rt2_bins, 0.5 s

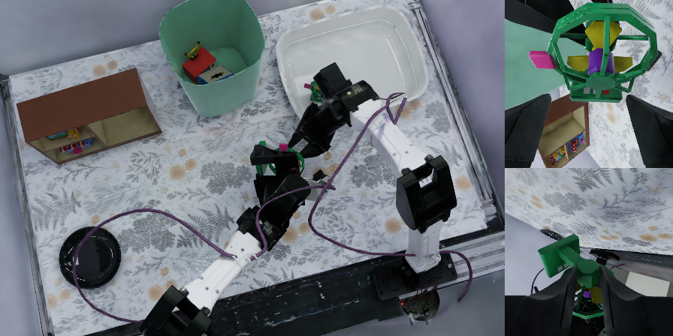R 355 -96 134, -4 57 -82, -74 -57 -36, 28. L 335 -21 159, 73 -31 -61, -65 0 -76, 92. Camera 57 88 1387, 22 -6 -97, -27 -96 0

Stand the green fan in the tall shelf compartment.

0 128 128 128 128 128 128 255 132 126 125 128 127 127 0
